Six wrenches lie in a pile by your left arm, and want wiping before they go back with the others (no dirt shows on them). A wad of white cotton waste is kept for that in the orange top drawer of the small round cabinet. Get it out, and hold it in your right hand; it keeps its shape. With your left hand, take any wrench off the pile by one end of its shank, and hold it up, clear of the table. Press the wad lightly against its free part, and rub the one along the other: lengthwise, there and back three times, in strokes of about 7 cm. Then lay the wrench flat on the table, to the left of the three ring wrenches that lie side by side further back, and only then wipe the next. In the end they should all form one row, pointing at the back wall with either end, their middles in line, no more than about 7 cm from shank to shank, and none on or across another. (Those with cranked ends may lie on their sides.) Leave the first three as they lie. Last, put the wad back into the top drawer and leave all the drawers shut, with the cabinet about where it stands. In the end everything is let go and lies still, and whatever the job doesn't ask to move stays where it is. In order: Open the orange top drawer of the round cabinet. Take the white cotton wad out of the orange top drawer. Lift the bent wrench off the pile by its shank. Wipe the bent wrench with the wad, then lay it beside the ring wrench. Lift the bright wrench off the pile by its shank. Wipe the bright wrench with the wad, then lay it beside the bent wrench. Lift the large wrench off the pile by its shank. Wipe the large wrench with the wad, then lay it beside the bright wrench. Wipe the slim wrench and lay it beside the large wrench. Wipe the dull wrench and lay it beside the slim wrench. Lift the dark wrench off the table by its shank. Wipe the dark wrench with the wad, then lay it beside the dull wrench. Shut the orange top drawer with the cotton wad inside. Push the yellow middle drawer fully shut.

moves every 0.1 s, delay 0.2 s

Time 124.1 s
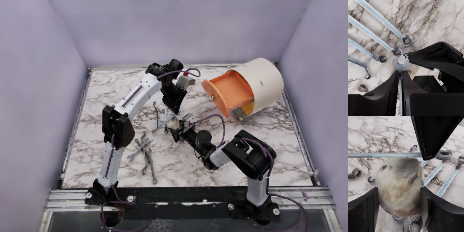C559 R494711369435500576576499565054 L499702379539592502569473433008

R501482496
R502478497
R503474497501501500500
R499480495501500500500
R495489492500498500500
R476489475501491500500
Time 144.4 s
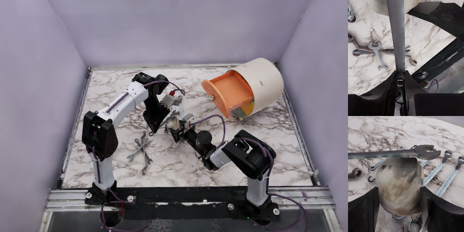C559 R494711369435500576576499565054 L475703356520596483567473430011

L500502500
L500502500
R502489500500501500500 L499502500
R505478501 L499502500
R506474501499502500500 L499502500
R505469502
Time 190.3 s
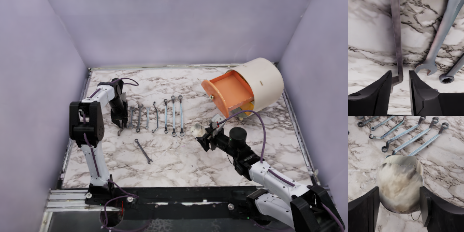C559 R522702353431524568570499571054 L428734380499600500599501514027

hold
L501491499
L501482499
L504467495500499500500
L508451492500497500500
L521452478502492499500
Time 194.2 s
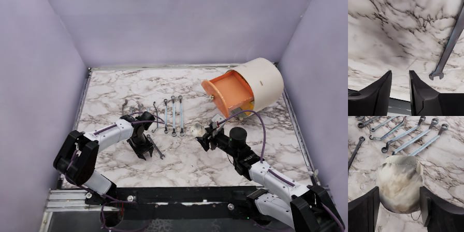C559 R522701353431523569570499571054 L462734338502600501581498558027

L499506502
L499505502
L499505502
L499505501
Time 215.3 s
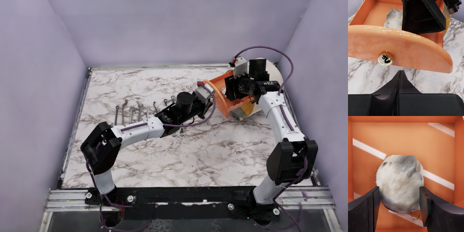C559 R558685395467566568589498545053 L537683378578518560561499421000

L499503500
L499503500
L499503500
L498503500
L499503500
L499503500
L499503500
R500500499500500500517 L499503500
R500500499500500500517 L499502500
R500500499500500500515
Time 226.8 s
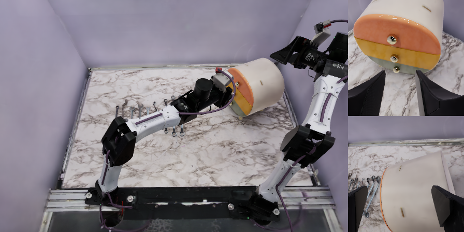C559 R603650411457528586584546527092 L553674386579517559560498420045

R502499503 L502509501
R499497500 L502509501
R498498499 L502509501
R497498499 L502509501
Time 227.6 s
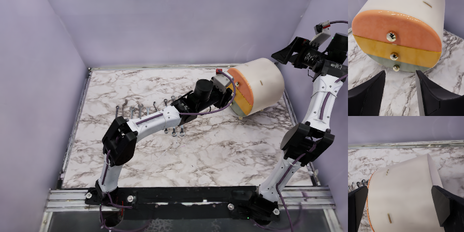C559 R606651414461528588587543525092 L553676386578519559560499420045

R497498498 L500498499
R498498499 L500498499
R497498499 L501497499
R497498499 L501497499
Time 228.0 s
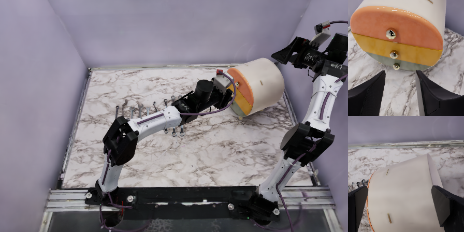C559 R606651414461528588587543525092 L553677386578520559560499420045

R498498498 L501497499
R498498499 L501497499
R498499499 L501497499
R498499499 L501497499
L501497499
L501497499
L505497501502500496500
L508497502504500493500
L514510504506500490500
L519525506507500489500
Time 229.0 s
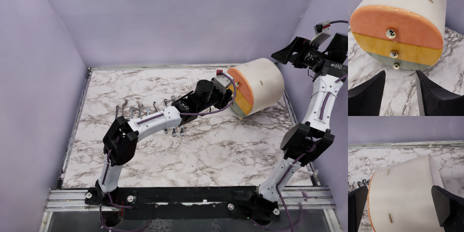C559 R606651414460528587586543525092 L553677386579518559560499420045

L522548506506499491488
L523560505505499492488
L522557505504498494468
L520547507503498495476
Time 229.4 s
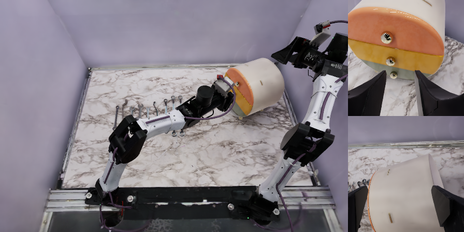C559 R606651414460528587586543525092 L559688388580510559560498420034

L519527509503498495478
L519510511503498495494
L519492512504498494492
L518484511504498493500
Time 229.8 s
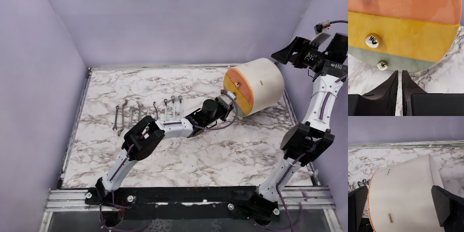C559 R606651414460528587586543525092 L565707389580512559559499420002

L511485507503498495500
L506493504502498497500
L501499502
L501499502
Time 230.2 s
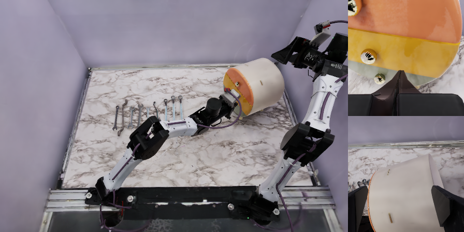C559 R606651414460528587586543525092 L569703391580507559560498420000

L501499502
L501499502
L501499502
L501498502
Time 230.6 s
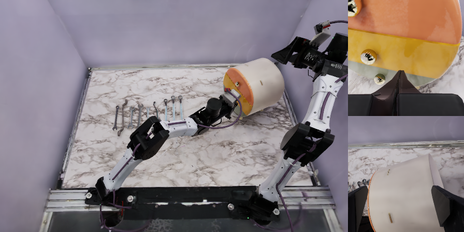C559 R606651414460528587586543525092 L569703391580507560560498420000

L501496501
L500495501
L500495500
L500497500
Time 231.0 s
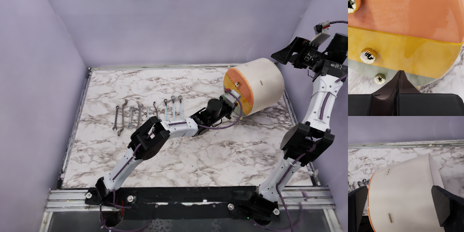C559 R606651414460528587586544525092 L569703391579506561561498421000

hold
hold
hold
L503499502
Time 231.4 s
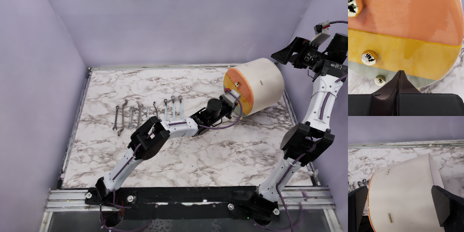C559 R606651414460528587586544525092 L570703392579506561561498421000

L507499503
L509500504
L508506503
L505513501498500503500
L504516501497500504500
L503516500497500504500
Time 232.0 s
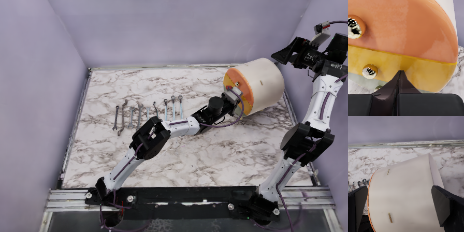C559 R606651414460528587586544525092 L572698393579501561561498421000

L502516499497500505500
L501516499497500505500
L500516499497500504500
L500516499497500504500
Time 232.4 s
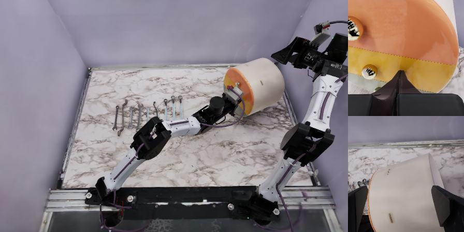C559 R606651414460528587586544525092 L573699393579501561561498421000

L500516499497500504500
L500516499497500504500
L500515500498500504500
L500515500498501504500
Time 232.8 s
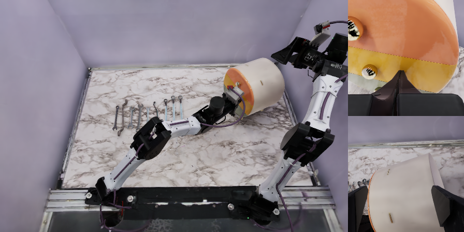C559 R606651414460528587586544525092 L573699393579501561561498421000

L499515500498501503500
L499514499498501503500
L499514498498501503500
L500514498498501503500
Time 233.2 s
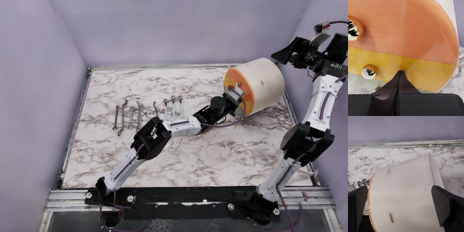C559 R606651414460528587586544525092 L573699393579502561561498421000

L499514499498500503500
L499513499498500503500
L499508499
L499488500
L500474500503500495500
L500474500504500494500
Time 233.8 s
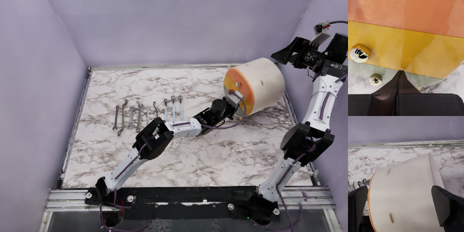C559 R606651414460528587586544525092 L573709393578511561562499421000

L500500500500500500500
hold
hold
hold
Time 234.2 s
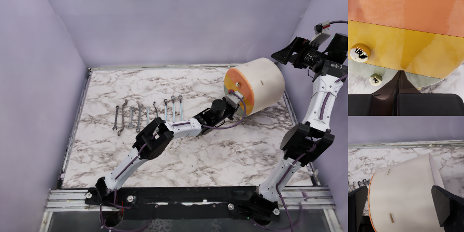C559 R606651414460528587586544525092 L573709393578511561562499421000

L497498499
L494496498
L492494496
L491488495
L489476495
L487468495502500496500
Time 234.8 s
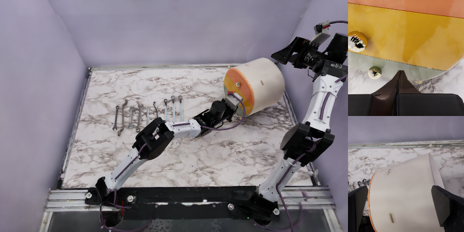C559 R606651414460528587586544525092 L571714392578515561562499421000

L480463491503500496500
L475462489503500495500
L468462488503500495514
L466461488504501494508
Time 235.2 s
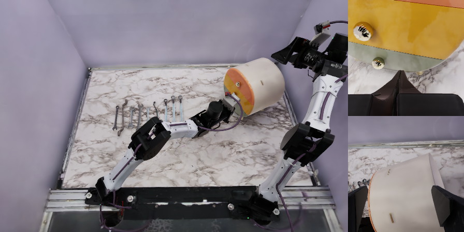C559 R606651414460528587586544525092 L565711388578517561562500421000

L472465492504500494540
L478469498504500494535
L487476504503499495530
L491484507502499496505
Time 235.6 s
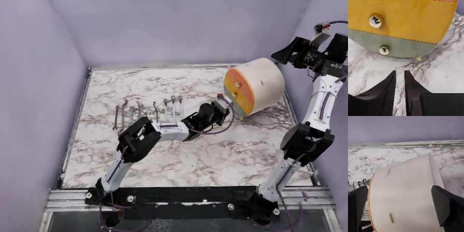C559 R606651414460528587586544525092 L557704383579515560561499420040

L493488508502499497500
L494488507502499497500
L494488507502499497500
L495487507502499497500
L495487507502499497500
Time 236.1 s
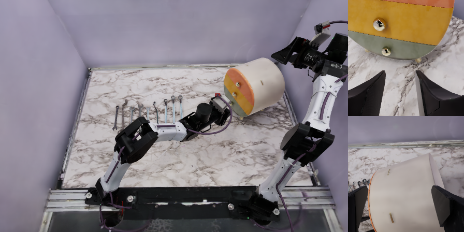C559 R606651414460528587586544525092 L556703383579514560561499420045

L497488505
L499492502
L501498499
L501503498
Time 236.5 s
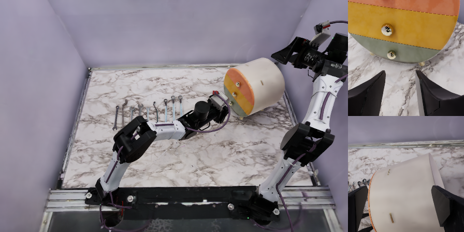C559 R606651414460528587586544525092 L555700385578510561562499421045

L501505498
L501505499
L501504499
L501504499
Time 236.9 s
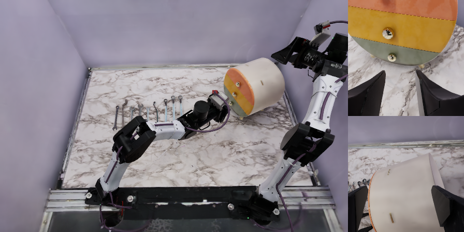C559 R606651414460528587586544525092 L555699385579510561561499421045

L501504499
L501504499
L501504499
L501504499
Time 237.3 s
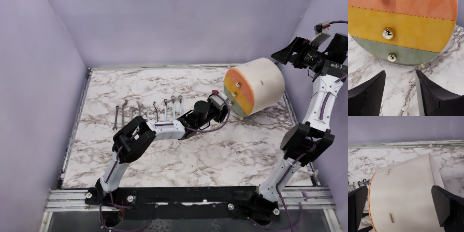C559 R606651414460528587586544525092 L555699385579510561561499421045

L501504499
L501503499
L501503499
L501503499
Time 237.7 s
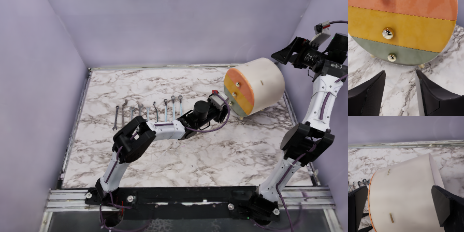C559 R606651414460528587586544525092 L555699385579510561561499421045

L501503499
L501503499
L500503499
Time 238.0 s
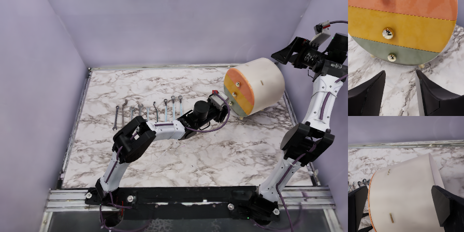C559 R606651414460528587586544525092 L555699385579510561561499421045

L500503500
L500503500
L500502500
done
